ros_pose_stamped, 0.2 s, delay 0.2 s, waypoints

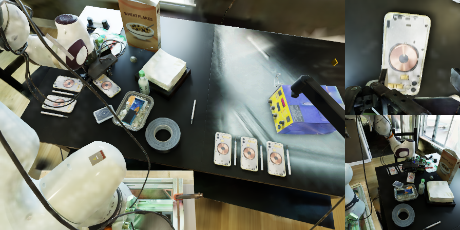R 540 141 59, 1 0 -100, -81 59 -1, 89. Camera -10 -188 809, 44 -3 -90, 0 -100 4
pose: {position: {x: 0.5405, y: 0.1412, z: 0.0591}, orientation: {x: -0.452, y: 0.892, z: -0.004, w: 0.005}}
gripper: {position: 0.0886}

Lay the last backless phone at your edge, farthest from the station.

pose: {position: {x: 0.5579, y: 0.1226, z: 0.0479}, orientation: {x: -0.414, y: 0.910, z: -0.002, w: -0.004}}
gripper: {position: 0.0881}
